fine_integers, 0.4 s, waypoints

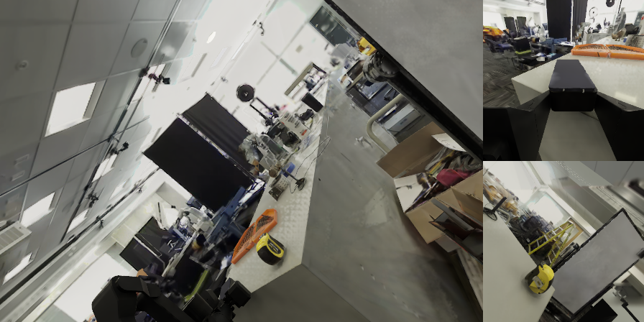R 293 378 20, 53 82 -21, 84 -55 0, 45. Camera 152 -529 342, 54 84 -7, 52 -40 -76
29272,37767,2009,-18148,-9828,-14681,4513

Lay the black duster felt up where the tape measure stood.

29237,37723,1781,-18266,-9863,-14562,6905
